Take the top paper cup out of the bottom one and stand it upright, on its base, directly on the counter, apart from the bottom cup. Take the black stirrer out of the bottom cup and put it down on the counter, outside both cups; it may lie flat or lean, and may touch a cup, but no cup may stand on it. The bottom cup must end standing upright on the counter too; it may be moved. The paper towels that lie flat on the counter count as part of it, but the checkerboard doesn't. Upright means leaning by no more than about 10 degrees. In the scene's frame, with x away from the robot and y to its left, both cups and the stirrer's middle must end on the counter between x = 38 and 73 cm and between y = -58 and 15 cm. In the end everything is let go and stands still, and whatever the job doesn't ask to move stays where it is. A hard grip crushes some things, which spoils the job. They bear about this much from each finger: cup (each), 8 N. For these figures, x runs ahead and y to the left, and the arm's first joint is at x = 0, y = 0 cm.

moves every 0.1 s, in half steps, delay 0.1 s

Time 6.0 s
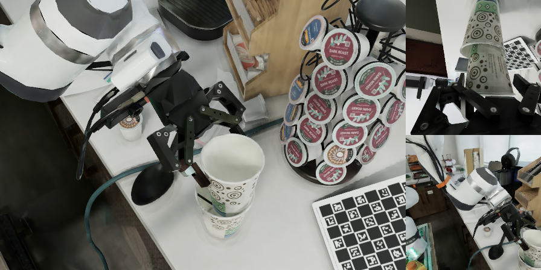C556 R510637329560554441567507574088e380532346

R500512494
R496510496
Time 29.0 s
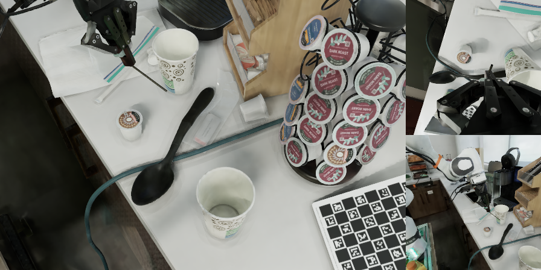C556 R466645388531592477550505587002e354528354

R494596516495514476498
R500604514499512480498
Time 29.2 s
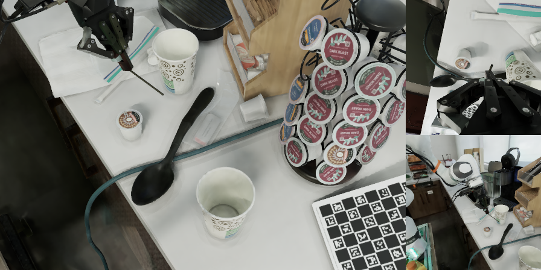C556 R464650390536589472554505584002e357528356

R504598514501508484498
R503588516504504490498
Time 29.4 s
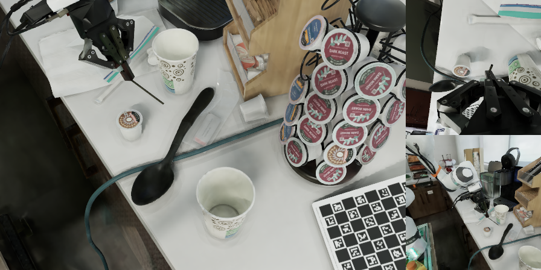C556 R464658390539586469557504582002e363529357

R505576518506502492498
R507556520506500494498
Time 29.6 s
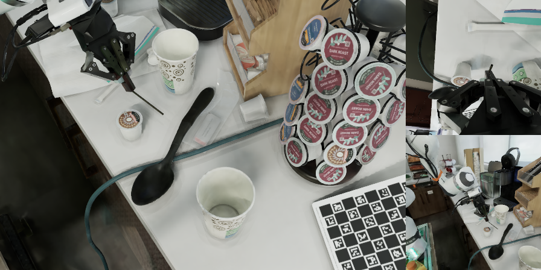C556 R464664389540585467559503581002e369530357

R505542520506498496498
R505526518506498496498
